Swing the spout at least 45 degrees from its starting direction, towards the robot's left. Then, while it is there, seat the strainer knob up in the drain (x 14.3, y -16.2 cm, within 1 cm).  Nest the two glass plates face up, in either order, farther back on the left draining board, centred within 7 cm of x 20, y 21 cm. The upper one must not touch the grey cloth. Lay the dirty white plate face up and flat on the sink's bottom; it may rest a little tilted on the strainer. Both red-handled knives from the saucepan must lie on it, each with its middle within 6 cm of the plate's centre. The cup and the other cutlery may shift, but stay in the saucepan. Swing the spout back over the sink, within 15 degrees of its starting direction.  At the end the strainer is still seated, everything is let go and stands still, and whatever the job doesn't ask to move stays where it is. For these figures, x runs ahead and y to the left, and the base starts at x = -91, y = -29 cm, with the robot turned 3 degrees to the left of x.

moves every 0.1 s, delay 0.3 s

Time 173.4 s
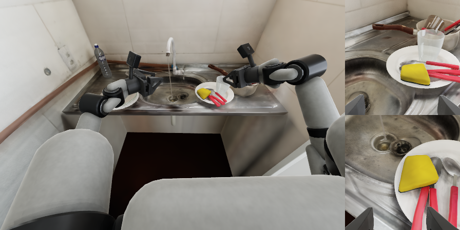C546 R564576379453553571584501555037e607583275 L491570371574510566566500425050e441595258

B519504500
B519504499
B519504499
B520504500
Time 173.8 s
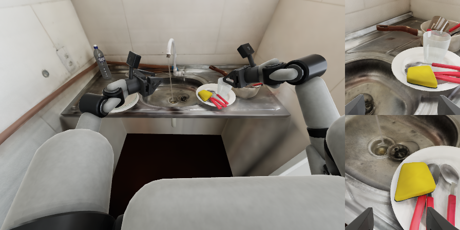C545 R557577374453553571584501555037e600584270 L484571367575510566566500425050e433596254

B520504500
B520504500
B520504500
B519504500
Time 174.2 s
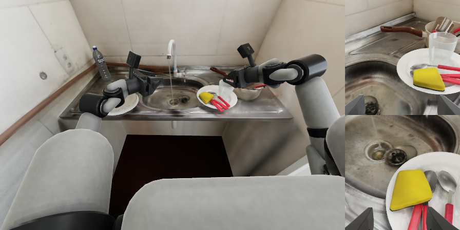C546 R557578375454553571584501554037e599586271 L484572369575510565565500424050e432597256

B519504499
B519504499
B519504500
B519504500
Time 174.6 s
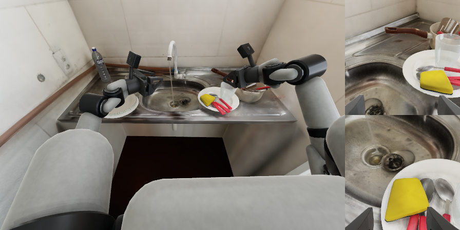C546 R556574378453553571584501555037e599582274 L483568370575510566566500425050e432594257

B519504500
B519504500
B519504500
B520504499
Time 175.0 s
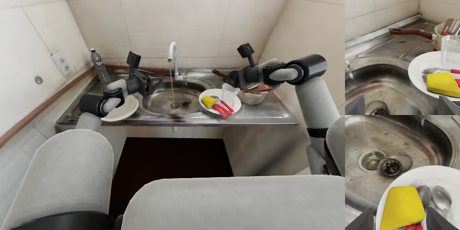C547 R560577377453553571584501555037e603584273 L487570369575510566566500425050e436596256

B520504499
B520504500
B520504500
B519504500
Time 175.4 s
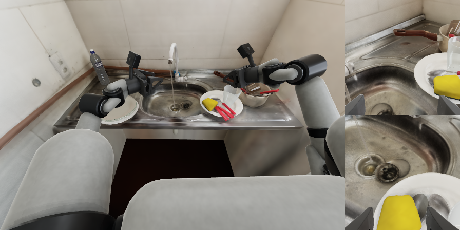C546 R558575381453553570583501555037e602582277 L486569373574510566566500425050e435594260

B519504500
B519504500
B519504500
B519504499
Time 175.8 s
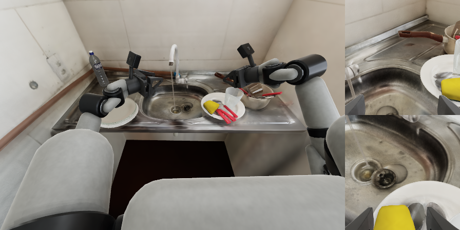C546 R559574375453553571584501555037e602581271 L486568368575509566566500425050e435593255

B519504499
B519504500
B519505500
B520505500
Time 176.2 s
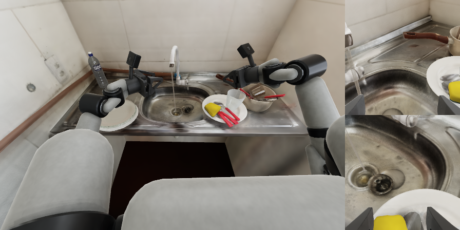C546 R558575381453553571584501555037e602583277 L486569374575509566566500425050e435594261

B520504500
B520504499
B520504499
B519504500
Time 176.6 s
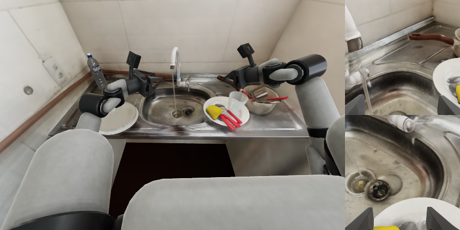C546 R559576381453553571584501555037e602584277 L486570374575510566566500425050e435595261

B519504500
B519504500
B519504500
B519504500
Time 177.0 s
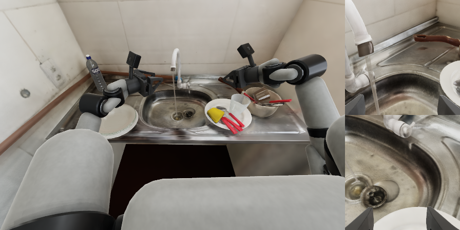C546 R557576379454553571584501554037e599583275 L484570372575510565565500424050e432595260

B519504499
B519504499
B520504500
B520504500
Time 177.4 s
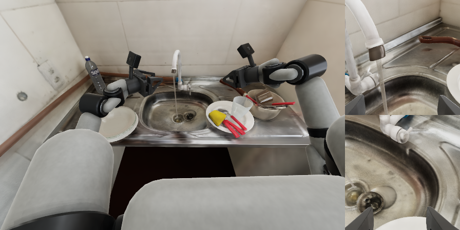C546 R555575376453553570583501555037e599582272 L482569369574509566567500425050e432594255

B520504500
B520504500
B519504499
B519504499
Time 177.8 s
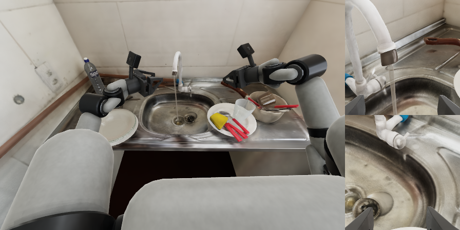C546 R558576377454553571584501554037e601583273 L486570371575509565565500424050e433595258

B519504500
B514503500
B510503500
B505502500
